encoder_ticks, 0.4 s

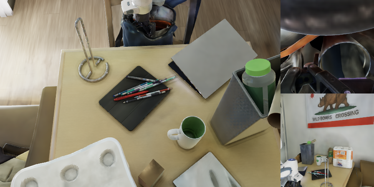R joints 3 28 -2 -144 1 172 25, 441 2 -12, 0 0 -100, 46 89 0, 79. Camera 1281 112 974, -45 -6 -89, -14 99 0
2077,2364,2024,409,2060,4006,2334,79

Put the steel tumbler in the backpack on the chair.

2064,2388,2033,422,2062,4015,2325,40
